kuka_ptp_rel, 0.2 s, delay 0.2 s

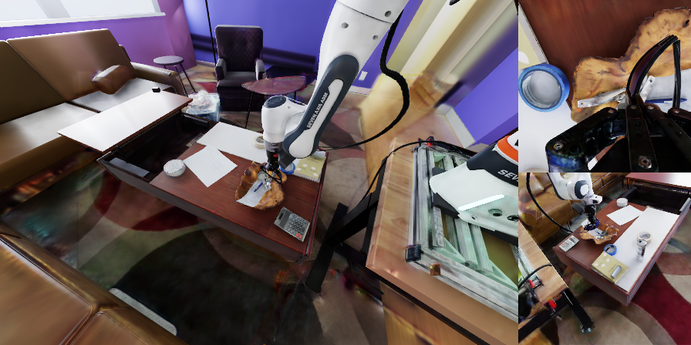R joints 12 57 -2 -110 -15 162 34, 531 79 146, -8 -12 -99, 15 98 -13, 1. Camera 327 517 686, 37 -54 -76, -80 -60 4

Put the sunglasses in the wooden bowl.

PTP_REL {A1 2.52, A2 1.61, A3 -0.23, A4 4.04, A5 1.97, A6 -2.69, A7 4.80}
GRIP(0.0)
